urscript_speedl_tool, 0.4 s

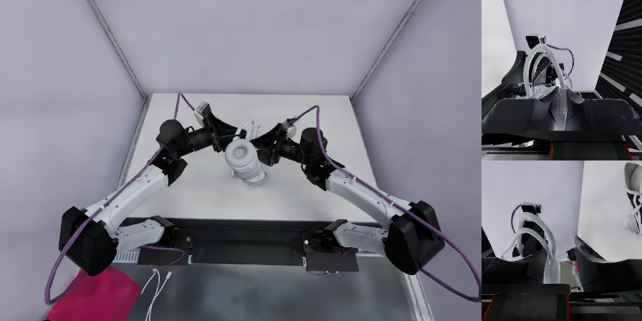R 35 583 371, -87 15 46, 16 99 -1, 62. L -3 493 364, 92 -7 38, -10 -99 6, 16. Camera 851, -1 87 49, 100 1 0

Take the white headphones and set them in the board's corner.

speedl(in_tool([-0.002, 0.005, 0.026, 0.00, 0.01, 0.00]), a=5) # right
rq_move(73) # right
speedl(in_tool([0.000, 0.000, 0.000, 0.00, 0.00, 0.00]), a=5) # left
rq_move(255) # left
